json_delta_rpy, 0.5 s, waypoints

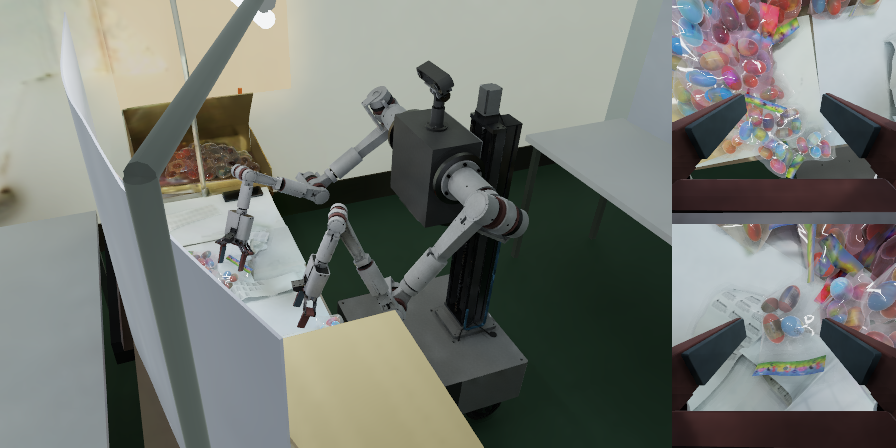R 720 -122 70, 34 28 -90, 64 -77 0, 78. L 597 286 166, 34 -5 -94, -15 -99 0, 78. Base. Camera 907 1477 1320, -28 -78 -56, -94 33 0

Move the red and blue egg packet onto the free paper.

{"right": {"position": {"x": 11.7, "y": 10.5, "z": -38.3}, "rotation": {"roll": 0.1, "pitch": -0.1, "yaw": -0.6}}, "left": {"position": {"x": 0.1, "y": 0.1, "z": 0.0}}, "base": {"forward": -0.1, "left": 0.0, "turn_left": 0.0}}
